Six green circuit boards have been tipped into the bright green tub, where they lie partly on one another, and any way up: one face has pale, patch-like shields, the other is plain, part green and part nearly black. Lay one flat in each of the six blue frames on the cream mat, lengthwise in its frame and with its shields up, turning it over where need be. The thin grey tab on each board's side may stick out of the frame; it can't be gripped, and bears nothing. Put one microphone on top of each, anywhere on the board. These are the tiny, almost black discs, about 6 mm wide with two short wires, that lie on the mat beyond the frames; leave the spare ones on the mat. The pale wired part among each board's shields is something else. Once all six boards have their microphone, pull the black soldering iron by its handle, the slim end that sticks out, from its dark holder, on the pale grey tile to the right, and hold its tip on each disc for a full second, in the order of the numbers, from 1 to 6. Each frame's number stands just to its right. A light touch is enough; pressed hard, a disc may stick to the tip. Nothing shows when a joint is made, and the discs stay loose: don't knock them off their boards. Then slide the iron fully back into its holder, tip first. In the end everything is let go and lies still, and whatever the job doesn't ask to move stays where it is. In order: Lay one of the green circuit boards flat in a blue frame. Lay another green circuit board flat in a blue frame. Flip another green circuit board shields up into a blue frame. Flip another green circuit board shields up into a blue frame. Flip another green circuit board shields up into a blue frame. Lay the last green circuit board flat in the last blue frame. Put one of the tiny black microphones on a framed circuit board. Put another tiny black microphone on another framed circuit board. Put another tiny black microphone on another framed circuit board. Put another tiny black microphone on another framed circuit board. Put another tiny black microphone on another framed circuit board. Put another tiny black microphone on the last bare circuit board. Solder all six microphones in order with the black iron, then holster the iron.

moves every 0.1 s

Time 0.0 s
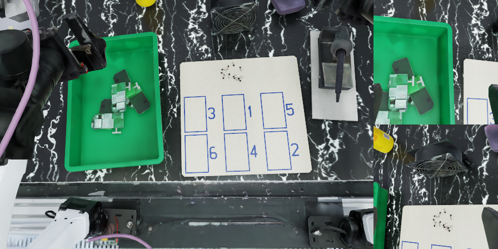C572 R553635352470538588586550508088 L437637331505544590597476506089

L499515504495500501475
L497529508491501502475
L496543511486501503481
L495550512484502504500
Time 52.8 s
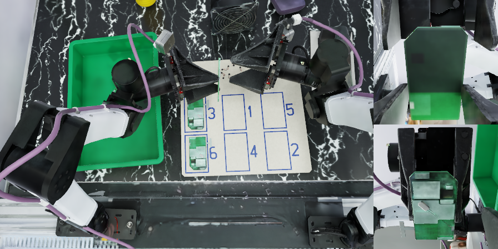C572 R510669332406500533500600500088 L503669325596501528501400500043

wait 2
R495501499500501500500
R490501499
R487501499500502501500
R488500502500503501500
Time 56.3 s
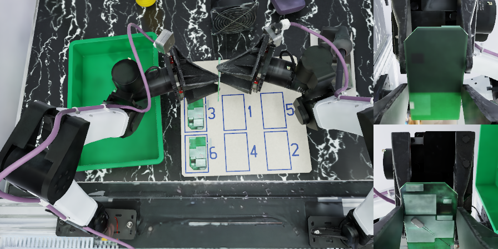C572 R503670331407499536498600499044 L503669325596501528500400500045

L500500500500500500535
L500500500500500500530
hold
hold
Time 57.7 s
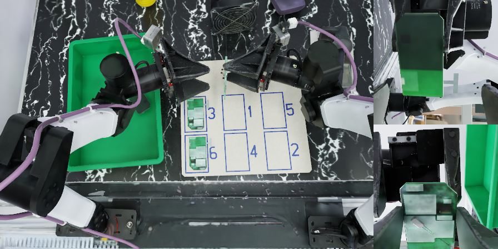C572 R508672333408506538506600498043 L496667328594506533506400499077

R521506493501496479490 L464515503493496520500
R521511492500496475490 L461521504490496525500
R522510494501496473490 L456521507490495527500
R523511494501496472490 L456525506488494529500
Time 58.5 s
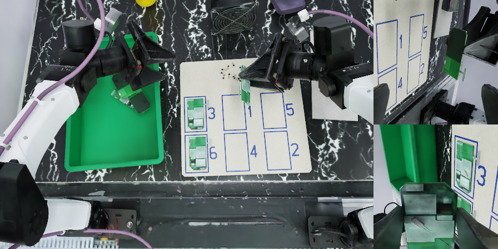C572 R520683332421549536552585498043 L473669337575549544550414511077

R527513493501497470490 L452531504486492530500
R527510494501498470490 L452533505485492529500
R527511494501498470490 L451533506485491529500
R526512493500498470490 L451532505486491529500
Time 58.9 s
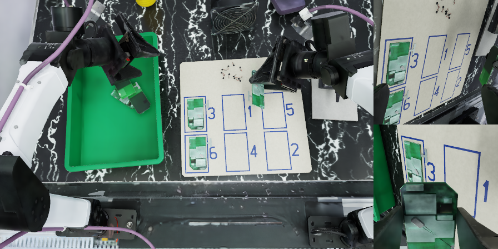C572 R528689332437569536574568498043 L461673341555570545569431522077

R524513493500497470490 L451531505487491529500
R522514494500497470490 L451533505487491529500
R521517495500497470490 L452535506487490529500
R520521496499498470490 L454540504487490529500
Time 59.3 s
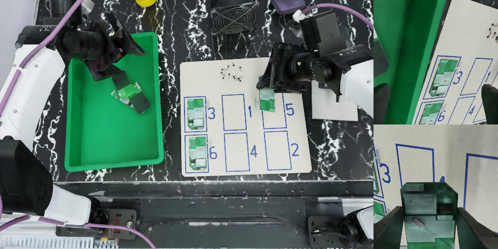C572 R534694331458583536589545500043 L449679345531585543582453533077

R519521497499498470490 L457543504488489529500
R517520498499499470490 L463547502489489529500
R516517500500499472490 L470546501490490528500
R513510501501499478490 L479536500492492522500
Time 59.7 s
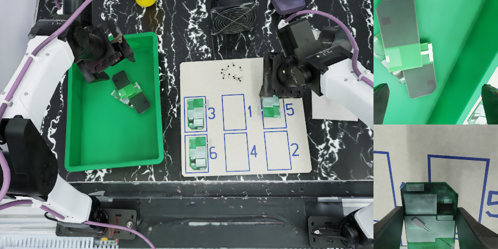C572 R537703330480592534598521502044 L440690346505593537588478542077

R511508501501500483490 L485533499494494516500
R509505502501500488490 L487529499496494510500
R506505502500500491490 L489529499497494507500
R504505502500499493490 L493531497497495505500
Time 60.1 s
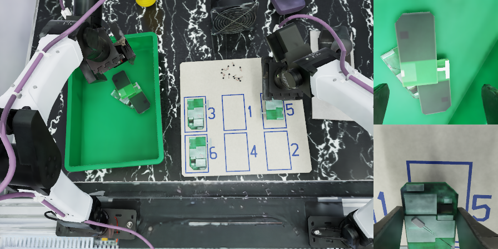C572 R539707330491593534600509501044 L437694348495593537589487544077

R502504502500499494490 L495531494496496504500
R501502502501499495490 L496529494496496504500
R500502502501499496490 L496527494496496503500
R500502502501499496490 L496526494495496503500
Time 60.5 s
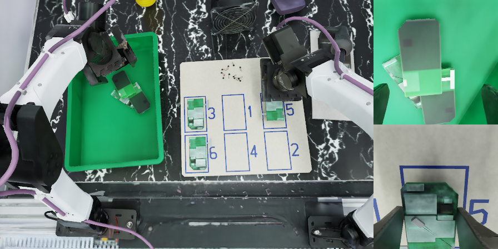C572 R540709330494594535600506501044 L437698348493593537589489545077

R501503501501499496490 L496527493495496503500
R501503500500499497490 L496526492495496503500
L497522492495497502500
R501501498 L497519491495497502500
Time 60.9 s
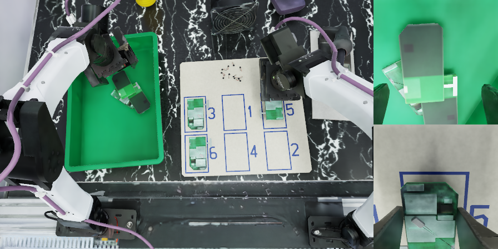C572 R540710331495593536600505501043 L436701348491593536588491546077

R501501497 L497518492495497502500
R501500497 L497517491495497502500
R501500497 L497517491495497502500
R501500497 L498515492496497501500
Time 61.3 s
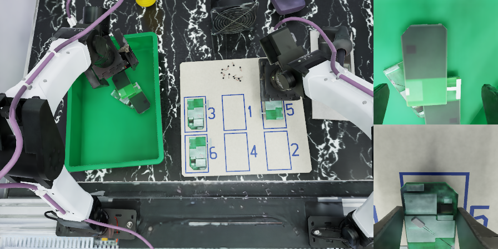C572 R539710331496593536600504502043 L436703347490594534588493547077

R501500497 L498510494497498501500
R501500497 L499504497
R501500497
hold
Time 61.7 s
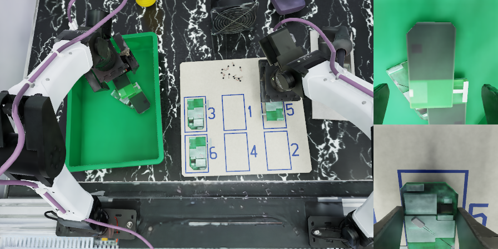C572 R540710330496594535600503502043 L436705346489594532587494549077

hold
hold
hold
hold
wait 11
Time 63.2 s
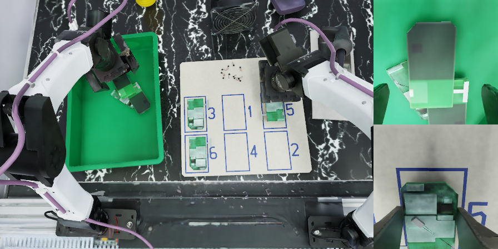C572 R540710330497594534600503502043 L436705346489594532587494549077

R500503500499500499490 L501505499496500499486
R500506499 L501510498493501499486
R500508498498500499490 L501513497491501499489
R500508498 L501511498492501499500
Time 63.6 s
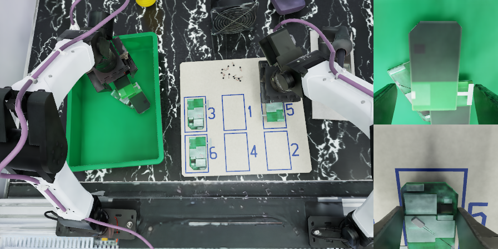C572 R540711330497594534600502502043 L436708345488595527587497549064

R500508497 L502508499493501498500
R500508497498500499490 L502506500494501498500
R500509497 L503506501493501497500
R500511496497500498490 L503509500492502497500
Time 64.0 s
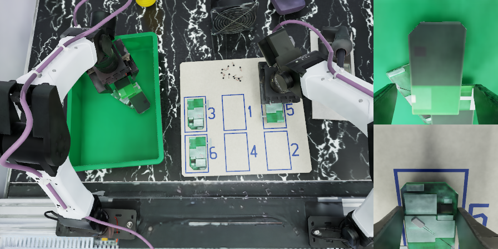C572 R540712329497594533600502503043 L436710345488597523587499549064

R501511496497500498490 L503509499492502497500
R500509497 L502506499494502498500
R501506498 L501503500495501498500
R501504498 L501500501497501498500
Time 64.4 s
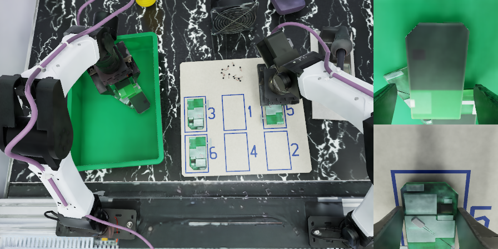C572 R540714329498595531600501503043 L436712344489598518588501548064

R501503499 L501499502498501498500
R501503499 L501500502498501498500
R501503499 L501500502498501498500
R500503499
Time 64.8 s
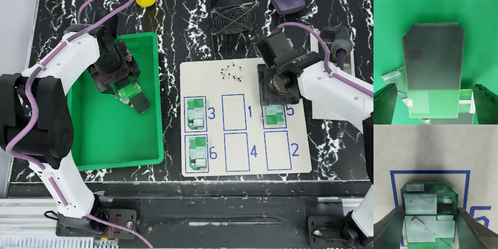C572 R540714329499595531600501503043 L437712344490598518588500547064

R500503499
R500502499
hold
hold
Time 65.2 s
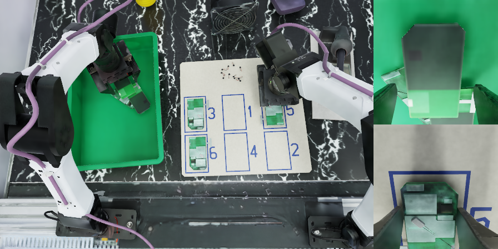C572 R540714328499595531600500503043 L437712344491598516588500547064

hold
R500500500500501501527 L500500501500500500466
R500500500500501501527 L500500500500500500466
R500500500500500500524 L500500500500500500475
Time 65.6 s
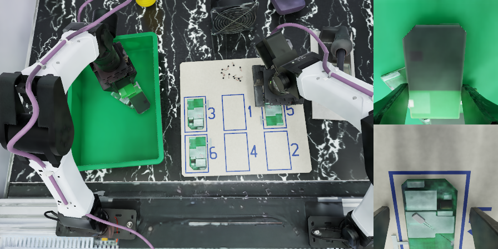C572 R540714328499595531600500503068 L437712344491598516588500547043

L499500500500499500488
L500500500500499500488
L500500500500500500487
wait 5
R499485502504500503517 L500493501502500500490
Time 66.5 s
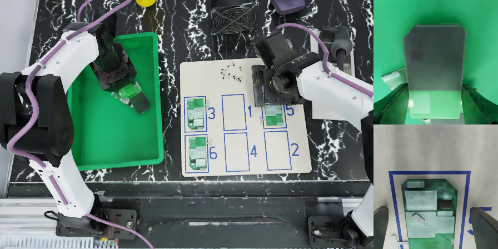C572 R540714328499595531600500503072 L437712344491598516588500547043

R497470505508500506517 L500486502503500500490
R497462507510500507513 L500482503504500500490
R496458506509500513500 L501468505507500497490
R496463503505500518500 L501454507510501495490
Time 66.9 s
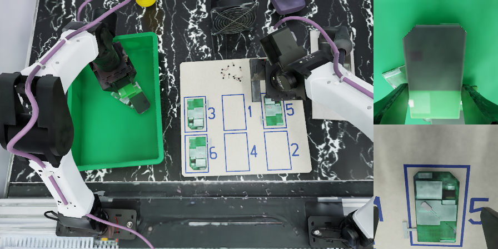C572 R539706330493592538600506503086 L437711344492598516588499547043

R497475500501499517500 L501451507511501494490
R497477498499499520500 L502444507512503488490
R494475496499497522500 L503443504511505482490
R492469495500496526500 L506443500509507477490
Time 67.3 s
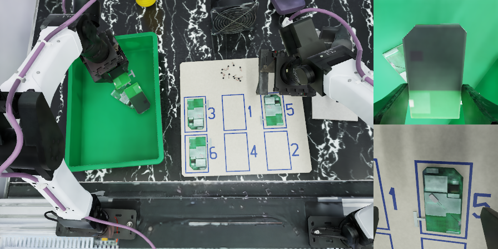C572 R540700331480591537598522500086 L436697347502597526588486546043

R491464495501496528500 L510440498509508474490
R487463495501496529500 L523443494509509473490
R483464495501495530500 L535446489510510472490
R480465495501495530500 L546455484510511471490
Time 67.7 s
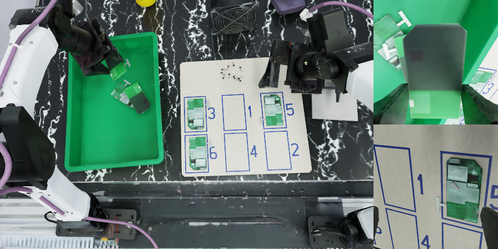C572 R539693331460584537590543500086 L439684346526591532583463541043

R479464496501495531500 L552461483510511471490
R482470497501495524500 L541474485508508478490
R481468498502496525500 L543481486507507477490
R480466497503496525500 L547482487508507476490
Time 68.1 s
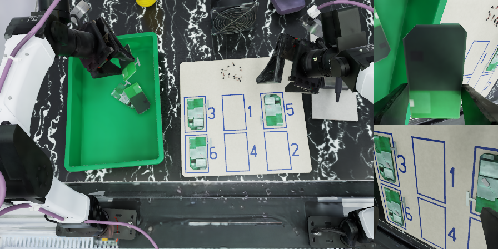C572 R535687331444575535580561499086 L449678342545582534576444533043

R483470498503496522500 L541484490508506480490
R483467498504496523500 L545481490510506478490
R481465499504496525500 L547479491511506476490
R484470498504497522500 L539483491509505479490
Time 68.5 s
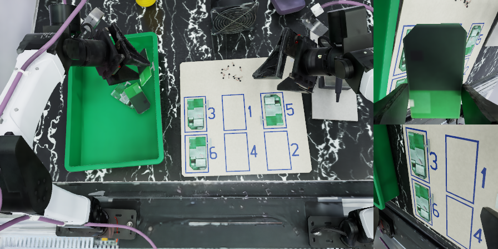C572 R531683331432564534568573498086 L460677338560572535567431528043

R482467499504497523500 L543481490510506477490
R481465499504496525500 L546479491511506475490
R484467499505496521500 L538482491510506479490
R482467499505496523500 L543479489511507477490
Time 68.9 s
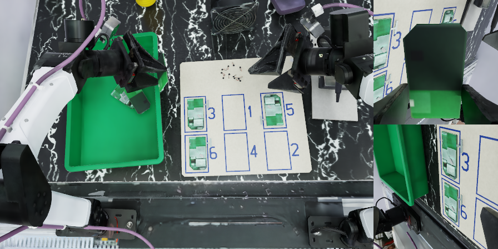C572 R527679331422553534555584497086 L470677335573559535555420524043

R480466499505496525500 L544475491513507475490
R483470498505496522500 L536478491511506478490
R480470498505495523500 L541476488511507476490
R477469499506495524500 L543472489513507474490
